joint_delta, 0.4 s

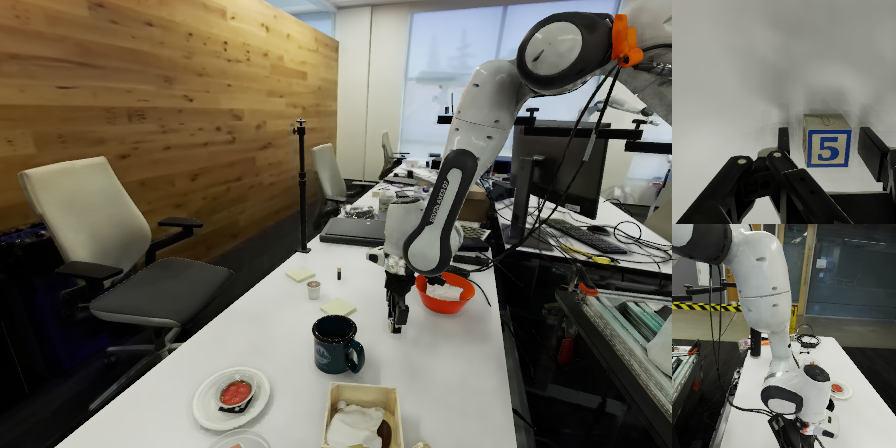R joints -25 49 2 -119 -6 169 -35, 503 -201 20, 1 0 -100, -31 95 0, 54. Camera 474 556 564, 24 -91 -33, -97 -25 1

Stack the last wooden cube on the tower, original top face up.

R504496497497499495503446
